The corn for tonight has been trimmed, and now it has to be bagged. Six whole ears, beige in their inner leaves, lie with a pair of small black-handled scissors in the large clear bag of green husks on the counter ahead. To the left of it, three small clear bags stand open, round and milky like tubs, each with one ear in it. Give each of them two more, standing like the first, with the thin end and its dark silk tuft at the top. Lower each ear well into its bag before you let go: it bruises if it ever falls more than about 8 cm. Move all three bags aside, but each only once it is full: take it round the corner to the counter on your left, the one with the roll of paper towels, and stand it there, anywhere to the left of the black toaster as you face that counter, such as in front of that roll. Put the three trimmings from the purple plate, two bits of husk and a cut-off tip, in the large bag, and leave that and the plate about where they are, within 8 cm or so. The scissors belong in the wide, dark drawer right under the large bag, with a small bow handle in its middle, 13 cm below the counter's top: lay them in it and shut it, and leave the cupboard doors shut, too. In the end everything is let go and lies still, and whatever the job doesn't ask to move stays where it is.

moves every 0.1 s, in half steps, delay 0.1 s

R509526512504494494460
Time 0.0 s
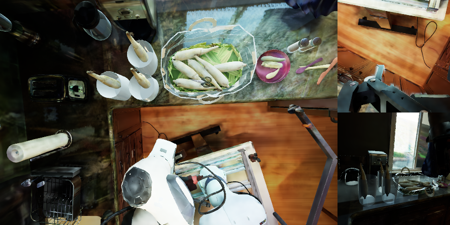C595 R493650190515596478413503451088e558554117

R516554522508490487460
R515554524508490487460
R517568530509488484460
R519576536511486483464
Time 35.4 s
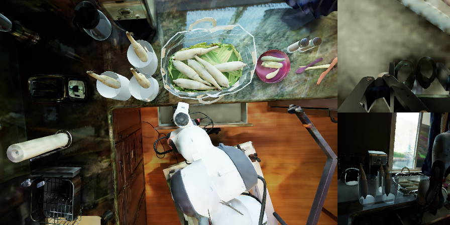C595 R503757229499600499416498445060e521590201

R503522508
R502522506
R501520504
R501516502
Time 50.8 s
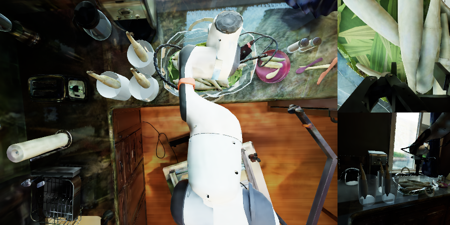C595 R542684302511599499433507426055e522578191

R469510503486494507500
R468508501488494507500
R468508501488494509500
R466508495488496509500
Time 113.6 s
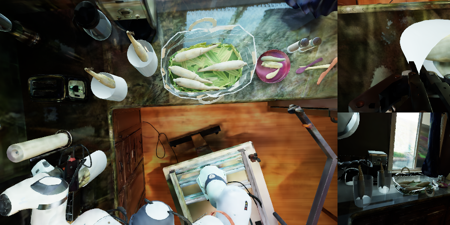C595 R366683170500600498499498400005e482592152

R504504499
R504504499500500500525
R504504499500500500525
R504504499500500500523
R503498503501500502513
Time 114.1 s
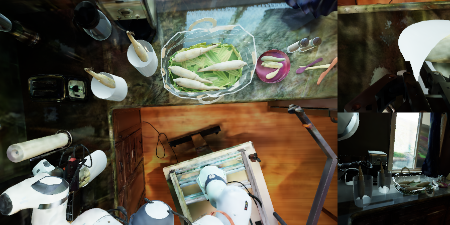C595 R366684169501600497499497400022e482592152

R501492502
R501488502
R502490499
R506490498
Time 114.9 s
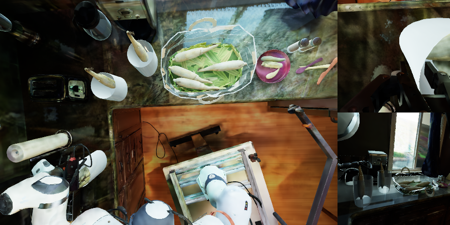C595 R366683170499600498499498400030e482592153

R505474502
R502446506
R501414525
R506392545501500496500
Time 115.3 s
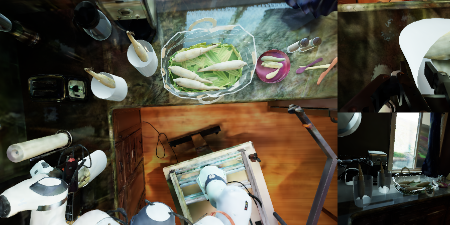C595 R366681170498600498500498400030e483590152

R514404567499500492500
R519426582499498492500
R522450590499498492500
R516476567499500492500
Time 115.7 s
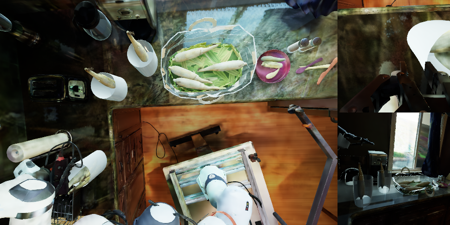C595 R368665179499600498500498400030e485587155

R533494556499500492500
R549506546499498492500
R566512548500498489500
R563508539499498492500
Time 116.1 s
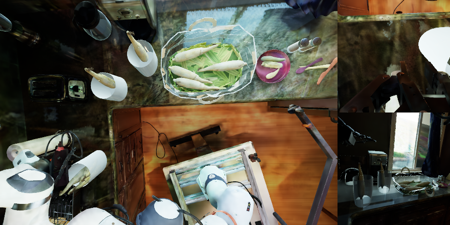C595 R373664189501600498501498400030e487586158

R570506541500500494500
R575506543
R583510547501500496500
R571508538
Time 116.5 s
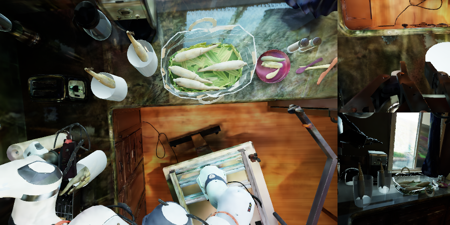C595 R382666195505600498501498400030e491581160

R571508538
R574510539501498497500
R580512545
R567508538
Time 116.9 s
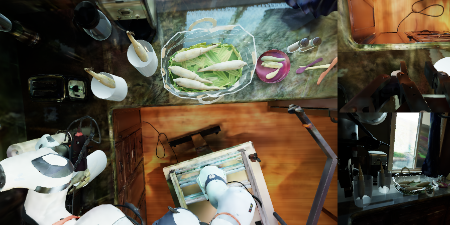C595 R393668202507600498502498400030e497576161

R568508541501500497500
R571508543
R577510549503500497500
R562506541
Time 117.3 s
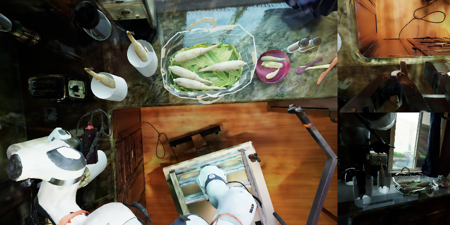C595 R404670208509600498502498400030e503571161

R564506543503498497500
R566506546
R572508553
R559506547
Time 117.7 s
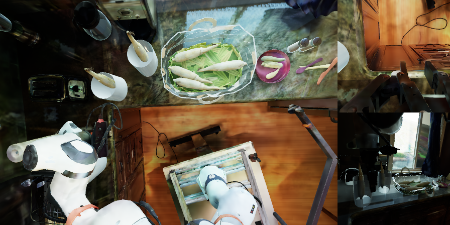C595 R414672214511599498503498400030e507568162

R562504548503500497500
R564504547
R570506553503498497500
R557504545
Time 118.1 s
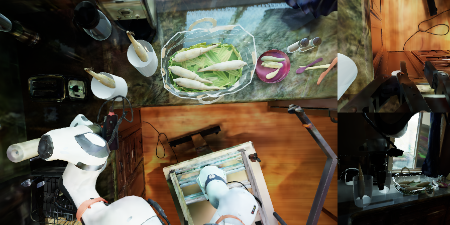C595 R425674220512599498503498400030e511565162

R560504548
R563504550504498499500
R569506556
R556504548
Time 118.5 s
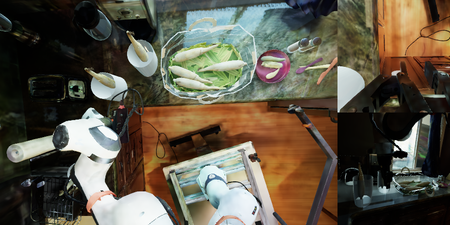C595 R435676227514599498503498400030e515564163

R558504549503500497500
R561504550
R567504557503498497500
R553502551
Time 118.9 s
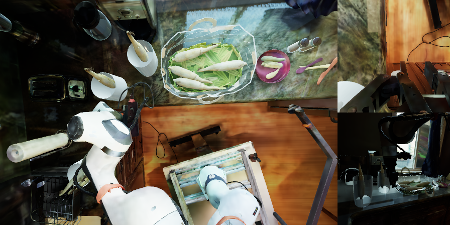C595 R444677232516599498504498400030e518563164

R555502552
R560502555504498499500
R568504558
R554502551503500497500
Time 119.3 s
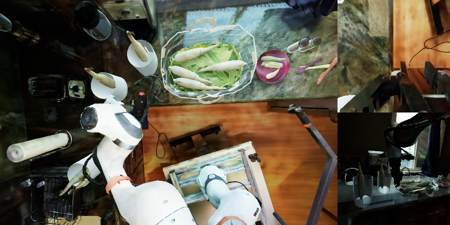C595 R455679239517599499505498400030e521562165

R555502552
R558502555505498496500
R567504563505498496500
R554502555
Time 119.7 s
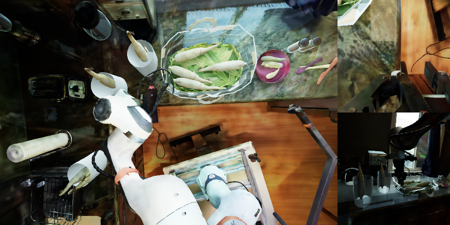C595 R464681244519598499505498400030e523561166

R556502556
R559502557504498499500
R567504563
R554502555
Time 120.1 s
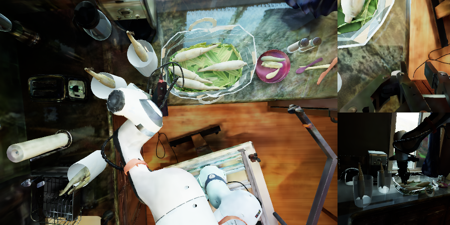C595 R476683252520598499505498400030e525561168

R557502558505500496500
R560504561505498496500
R566506565505498496500e512508528
R553506559e510510526
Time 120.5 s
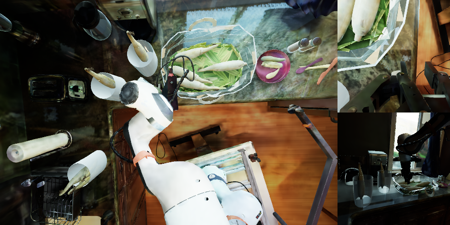C595 R484684257522598499506498400030e526561169

R557508562503500497500
R557510564
R563514569502498495500
R550514563502498495500
